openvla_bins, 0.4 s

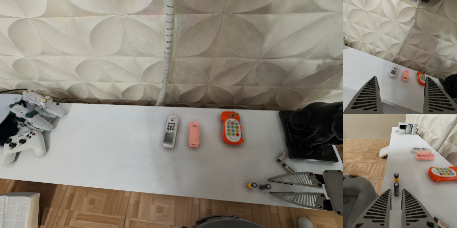R 308 219 455, -76 21 62, 13 -88 46, 28. L -23 218 268, 10 -62 78, 93 -23 -30, 119. Camera 565, -8 -48 -87

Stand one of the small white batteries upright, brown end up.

139 132 118 135 175 103 62 128 128 128 128 128 128 253
